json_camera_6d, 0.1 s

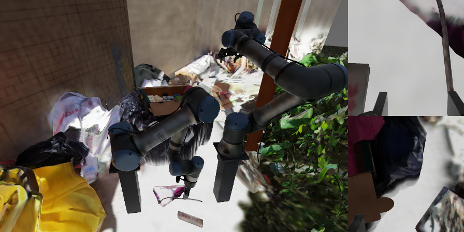R 347 -351 1224, -7 49 87, 99 -5 11, 88. L 71 511 1222, -22 83 52, 20 -49 85, 52. Camera 1192, 0 -86 -52
{"right": {"position": [0.347, -0.351, 1.224], "rotation": [-0.101, -0.869, 0.485, 0.992, -0.052, 0.115], "gripper": 0.088}, "left": {"position": [0.071, 0.511, 1.222], "rotation": [-0.955, -0.289, 0.061, 0.201, -0.485, 0.851], "gripper": 0.052}}

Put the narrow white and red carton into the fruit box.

{"right": {"position": [0.347, -0.351, 1.224], "rotation": [-0.101, -0.869, 0.485, 0.992, -0.052, 0.115], "gripper": 0.088}, "left": {"position": [0.100, 0.528, 1.159], "rotation": [-0.947, -0.237, 0.217, 0.305, -0.452, 0.838], "gripper": 0.052}}
